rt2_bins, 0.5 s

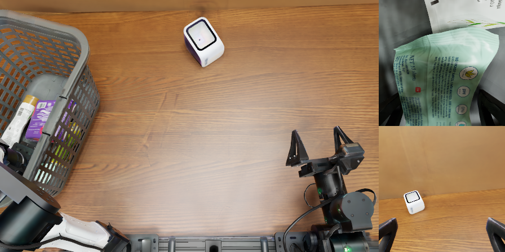R 242 -226 213, 99 12 3, 12 -98 -16, 101. L 207 508 41, 3 9 -100, 92 -39 -1, 79. Camera 19 47 907, 34 2 -94, -1 -100 -3

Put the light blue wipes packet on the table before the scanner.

0 128 128 128 128 128 128 1 127 128 128 126 124 128 93
